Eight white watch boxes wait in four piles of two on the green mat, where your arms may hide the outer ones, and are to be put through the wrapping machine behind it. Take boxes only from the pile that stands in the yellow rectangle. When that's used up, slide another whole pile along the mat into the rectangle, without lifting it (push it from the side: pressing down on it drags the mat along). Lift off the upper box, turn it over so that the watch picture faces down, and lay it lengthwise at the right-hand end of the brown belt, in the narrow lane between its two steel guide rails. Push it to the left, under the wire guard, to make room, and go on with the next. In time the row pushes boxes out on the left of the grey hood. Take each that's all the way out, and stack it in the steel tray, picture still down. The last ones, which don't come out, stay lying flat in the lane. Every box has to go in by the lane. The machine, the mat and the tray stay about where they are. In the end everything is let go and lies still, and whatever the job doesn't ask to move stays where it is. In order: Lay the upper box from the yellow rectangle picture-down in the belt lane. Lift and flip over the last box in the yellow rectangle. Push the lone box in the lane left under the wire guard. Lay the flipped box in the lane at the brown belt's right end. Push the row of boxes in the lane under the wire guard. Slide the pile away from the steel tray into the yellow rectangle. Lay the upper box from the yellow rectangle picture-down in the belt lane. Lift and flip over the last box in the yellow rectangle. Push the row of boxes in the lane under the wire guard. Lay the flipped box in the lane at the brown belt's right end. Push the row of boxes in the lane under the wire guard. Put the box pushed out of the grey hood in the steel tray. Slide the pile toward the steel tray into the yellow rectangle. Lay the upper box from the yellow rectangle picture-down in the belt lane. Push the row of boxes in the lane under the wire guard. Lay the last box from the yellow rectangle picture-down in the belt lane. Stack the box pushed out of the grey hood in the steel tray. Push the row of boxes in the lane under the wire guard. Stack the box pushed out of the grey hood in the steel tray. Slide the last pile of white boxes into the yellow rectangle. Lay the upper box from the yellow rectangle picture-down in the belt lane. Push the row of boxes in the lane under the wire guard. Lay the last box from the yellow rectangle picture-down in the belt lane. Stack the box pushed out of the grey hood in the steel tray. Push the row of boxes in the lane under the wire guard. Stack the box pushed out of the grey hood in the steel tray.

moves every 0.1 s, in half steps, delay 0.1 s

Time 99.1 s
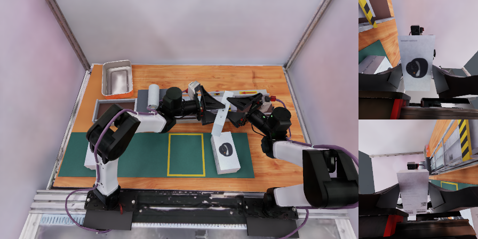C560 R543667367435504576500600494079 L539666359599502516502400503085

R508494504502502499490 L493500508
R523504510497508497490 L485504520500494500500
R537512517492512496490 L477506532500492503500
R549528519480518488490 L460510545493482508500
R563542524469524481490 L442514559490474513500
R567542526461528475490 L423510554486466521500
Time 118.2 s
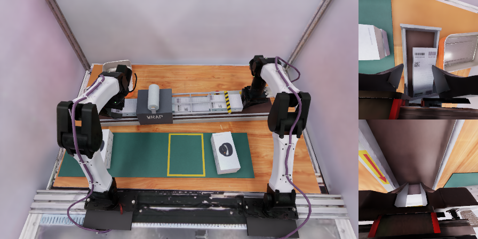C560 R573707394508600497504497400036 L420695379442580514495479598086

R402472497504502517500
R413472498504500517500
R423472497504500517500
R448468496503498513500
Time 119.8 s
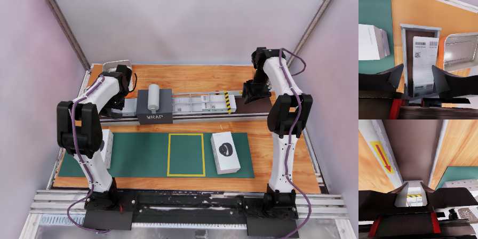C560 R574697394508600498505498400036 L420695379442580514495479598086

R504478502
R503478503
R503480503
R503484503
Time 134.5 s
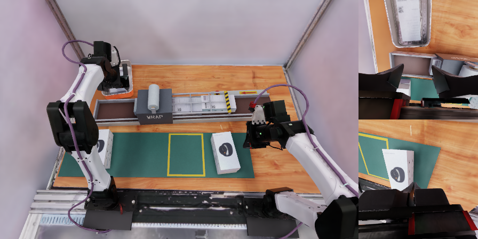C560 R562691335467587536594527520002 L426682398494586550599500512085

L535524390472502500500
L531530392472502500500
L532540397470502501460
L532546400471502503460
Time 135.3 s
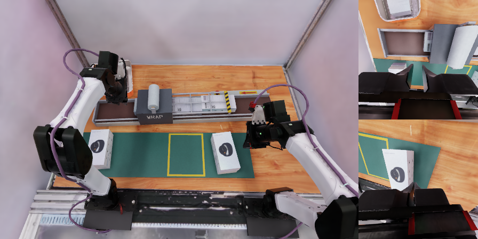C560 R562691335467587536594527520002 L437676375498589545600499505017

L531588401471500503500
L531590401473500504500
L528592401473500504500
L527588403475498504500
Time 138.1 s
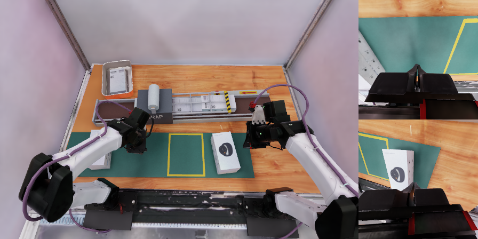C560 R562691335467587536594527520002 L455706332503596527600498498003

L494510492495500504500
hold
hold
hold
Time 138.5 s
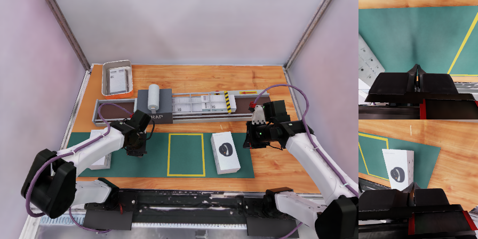C560 R562691335467587536594527520002 L454709331501597524600500498003

R495504509503504500500 L499510498
R488510520504510502500 L496522498498498501500
R483524524507506502500 L496530498
R487538526507504502500 L497532500
R494564518 L500524503
R499582508 L502520506
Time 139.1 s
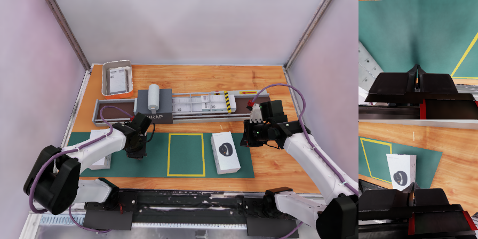C560 R559692338466586539594528520002 L454713329499598522600502498003

R501586502 L503516507
R503582500500504497500 L503516507
R500570500 L505516509
R500562500500506497500 L506518511
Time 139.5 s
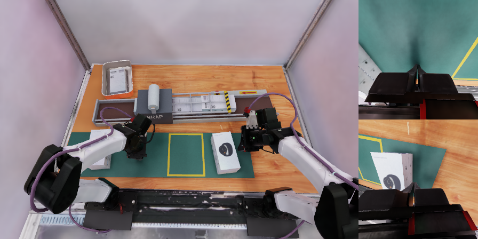C560 R559703337466586537594528519002 L454714329499597522600501498003

R493546501502506499500 L506518511
R487532503502508499500 L505518509
R479516506504508499500 L508518509
R478508508504508499500 L509518508
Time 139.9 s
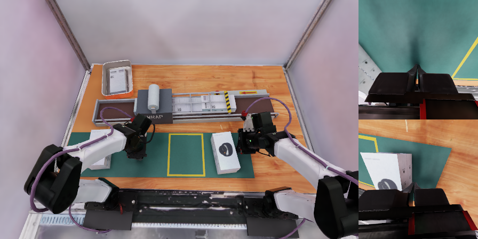C560 R557708337466586538594528519002 L454714329499597522600501498003

R478508505503510497500 L508518509
R478508505503512497500 L508518509
R468504505503514500500 L508518509
R459502507501514504500 L508518509
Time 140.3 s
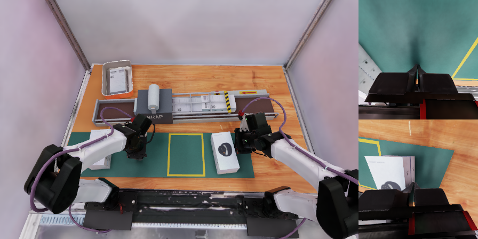C560 R554707338471586541595525517002 L454714329499597522600502498003

R448502499499512506500 L508518509
R444502494498512507500 L508518509
R446502490498510507500 L508518509
R452502488498508507500 L508518509
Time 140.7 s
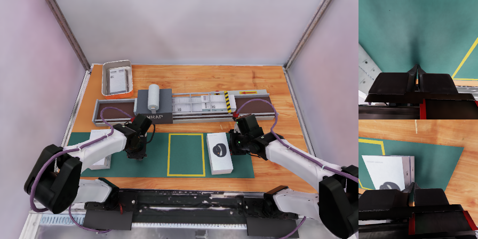C560 R549708336473587541596524514002 L454714329499597522600502498003

R456502490498508507500 L508518509
R458502490498506507500 L508518509
R464502493498506507500 L508518509
R465500498498504507500 L508518509
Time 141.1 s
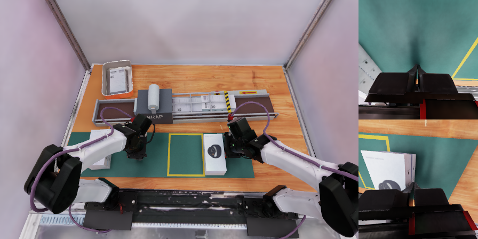C560 R544708333474587541596524512002 L454714329499597522600502498003

R466500499498502507500 L508518509
R467500501498500507500 L508518509
R473500501501500507500 L508512509
R477498503501500507500 L508506509
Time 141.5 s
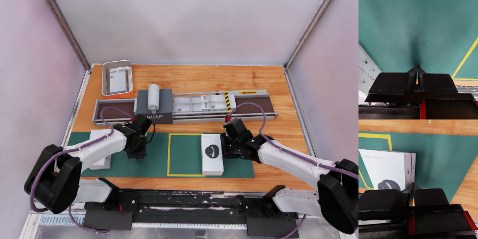C560 R541709332475588540597523511002 L454714329499597522600502498003

R480498504501500507500 L508500509
R480498504501500507500 L508500509
R480498504501500507500 L508502509
R480498504501500507500 L508502509
R481498505501498507500 L508502509
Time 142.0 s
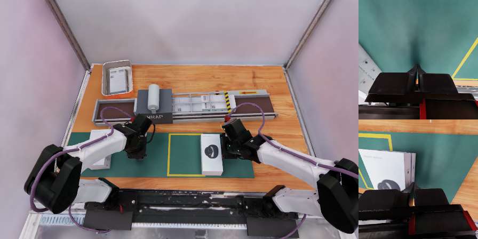C560 R541709332475588540597523510002 L454714329499597522600502498003

R484498505501498507500 L508502509
R487496506502498506500 L508502509
R489494506502498506500 L508502509
R491494505504498505500 L508502509
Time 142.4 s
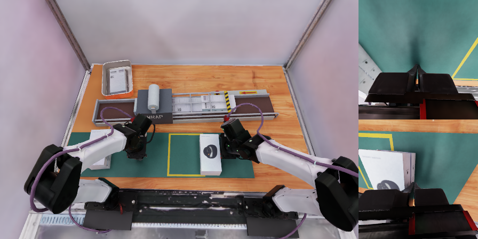C560 R540709332474588539596525510002 L454714329499597522600502498003

R494496505 L508502509
R498496504 L508502509
R503498503 L508502509
R503498503 L508502509
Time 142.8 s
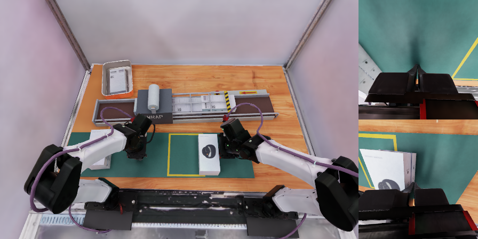C560 R538709332471587540596526511002 L454714329499597522600502498003

R503498503 L508502509
R493500503503510500500 L506506511
R483502504504520502500 L506510511
R469504499503522500500 L507512512
R463510496500524497500 L507514512505498496500
R457512501498524494500 L512516511
R448510506499522496500 L515518509
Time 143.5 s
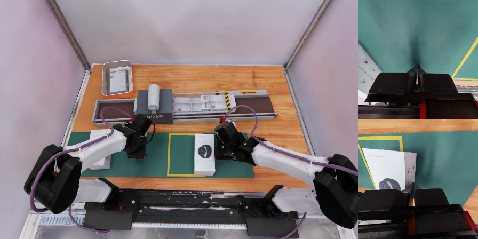C560 R533709331473586543596527506002 L454714329499597522600502498003

R439506516497516497500 L515518509
R436504523500512497500 L515518509
R443502528500508497500 L515518509
R453502525501504494500 L515518509
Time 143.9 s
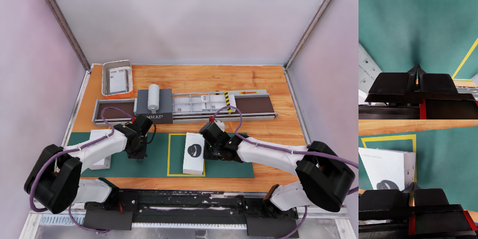C560 R522710332474587541596527503002 L454714329498597523600503498003

R479504509501504494500 L515518509
R498506494501502492500 L513518510
R520506489501502492500 L515518509
R528506490499500493500 L515518509
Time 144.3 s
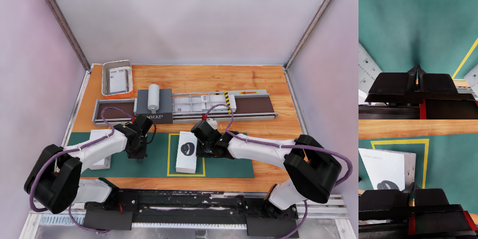C560 R516710334474587542596527504002 L454714329497597523600503498003

R550504488498502491500 L508508501497500497500
R570502485498504491500 L503500495494500499500
R583486485497508490500 L502474493
R590474484493510485500 L502450493495498497500
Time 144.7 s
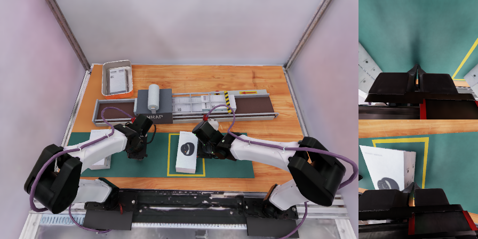C560 R517708333472586542595530504002 L454714329497597523600503498003

R580458484493506482500 L521430504501496489540
R572450478489502480500 L541414519511494481540
R561438487493502488500 L566418524516494472540
R554430497497502497500 L583430520516496466540
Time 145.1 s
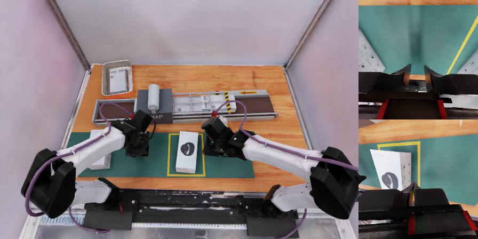C560 R522700333471585544595531502002 L455706330499597525600501500043

R553456496 L568450512510496471540
R563466498497504503540 L576452511512496470526
R569470503498504510540 L585446519516496466505
R567480503498504507540 L579448521518498468500
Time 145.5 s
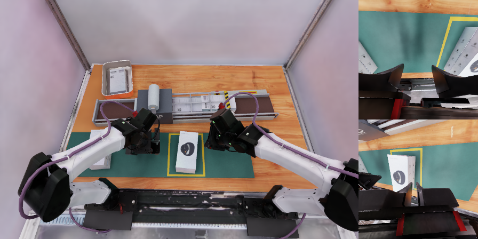C560 R525689336465581546592539501027 L464702331507595529600492501085

R574482499499506511540 L587442525520498464500
R579494493494506512540 L594438527520496461500
R592498496492508519526 L608434526522496457500
R598488503495512522505 L617428527524498453500
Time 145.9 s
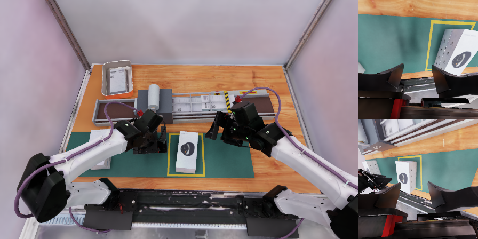C560 R534681340458574552586551497082 L473698332517592535598481501085

R564500490494502515500 L590438525518496462500
R550506485493500513500 L581440524518496465500
R543514483492500512500 L574442522516496466500
R550512485492502512500 L573444518515498467500
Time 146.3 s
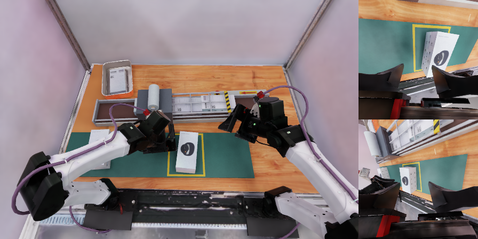C560 R544675344453567558579561494085 L484695333528587540595469500085

R545512489493504508500 L562448519514500473500
R534514485494502505500 L551452518512500477500
R529520485491502502500 L544456516511500481500
R530522486490504500500 L541458516509502482500
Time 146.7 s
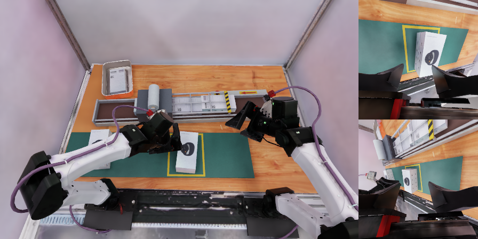C560 R550672346450562560574567492085 L490692333534584543593462500085

R531524488490506500500 L538462515510502484500
R528524487490504500500 L535464515509502485500
R527524486490504500500 L534466514509502485500
R528522487492506499500 L534466514509502485500
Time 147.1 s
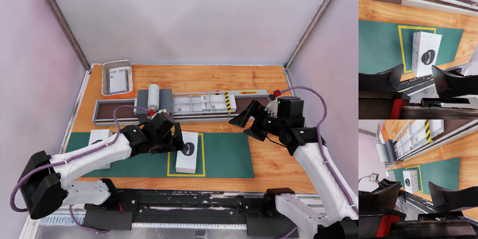C560 R553671347450561562572569490085 L492691333537582544592460499085

R524524486492504499500 L534466514510502487500
R519524485490504498500 L530466515508502488500
R515526483490502498500 L527468514507502489500
R511526481489500496500 L523468515507500489500
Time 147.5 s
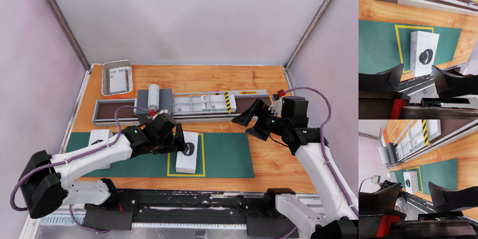C560 R555671347451560563570570489085 L494691332538581544591458498085

R511526481491500495500 L521468516507500489500
R512526483491502495500 L521468516507500489500
R512528483491502495500 L521468516508500491500
R512528483489502496500 L520470515508500491500
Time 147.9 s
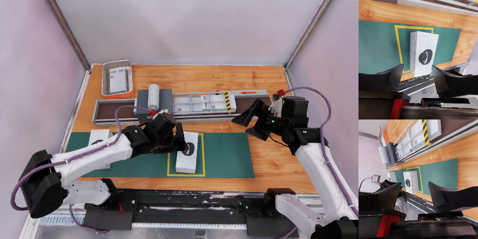C560 R555671347450560563570570489085 L494690333539581544591458498085

R510526484490502498500 L513482510505500493500
R506518488493502498500 L505494503
R502510493
hold
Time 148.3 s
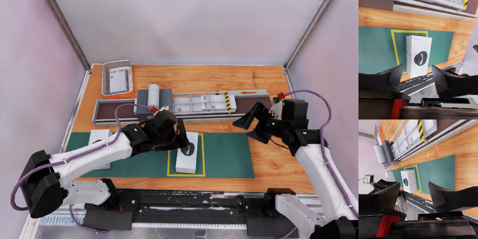C560 R556674345452563561571569486085 L496687334542578547589455497085

hold
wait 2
L506498501500506500500
L513496503502512499500
L514498504502512499500
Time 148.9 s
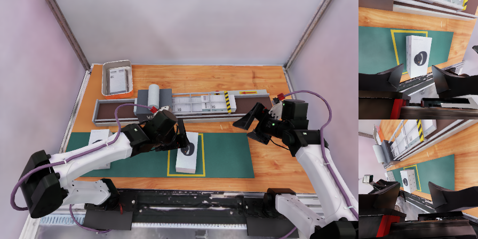C560 R556674345452563561571569485085 L497687334542578547589454497085

L515500506503514500500
L511512507502508506500
L509520505503506510500
L514536502503506516500
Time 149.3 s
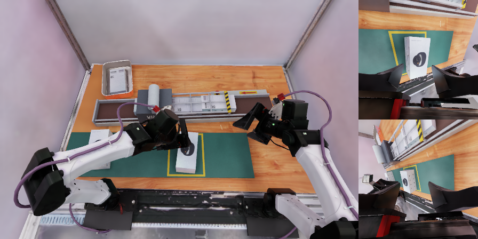C560 R557674345452563561571568485085 L498688335542578546589455494085

L519546495502506522500
L514534499503504516500
L505518503503502510500
L498500510505500503500
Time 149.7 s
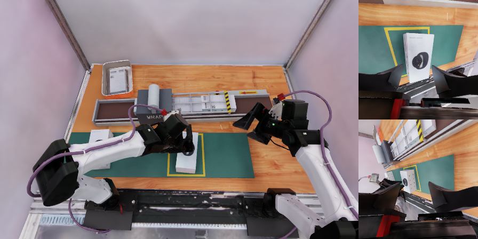C560 R557674345452563561571568485085 L501695333537582543592463491085

L498494510
L496496508
L496496508
L497496505
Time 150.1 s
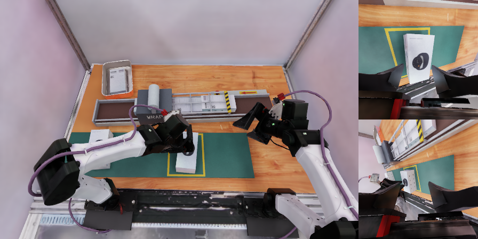C560 R557674345452563561571568486085 L501695334537582544593463492085

L497496505
L498510501501498507500
L499522498498494514500
L502532493499494524500
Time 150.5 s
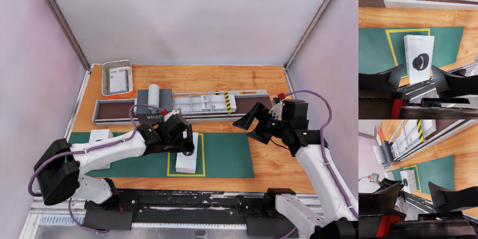C560 R557674345452563561571568486085 L501694335536582545593464491085

L504542486496494534500
L499542483496494539500
L493536485497494544500
L484530487499494547500
